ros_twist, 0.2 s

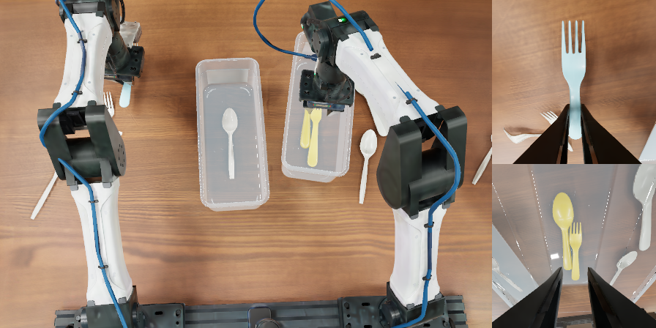R 410 -135 81, -7 -2 -100, -16 -99 4, 34. L 509 275 42, 3 -1 -100, -13 -99 1, 14. Camera 39 55 899, 30 -4 -95, -4 -100 3

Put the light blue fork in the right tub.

right_twist: {linear: {x: -0.001, y: -0.022, z: 0.195}, angular: {x: -0.01, y: -0.01, z: -0.04}}
right_gripper: {position: 0.034}
left_twist: {linear: {x: -0.044, y: -0.145, z: 0.267}, angular: {x: -0.07, y: -0.27, z: -0.01}}
left_gripper: {position: 0.000}
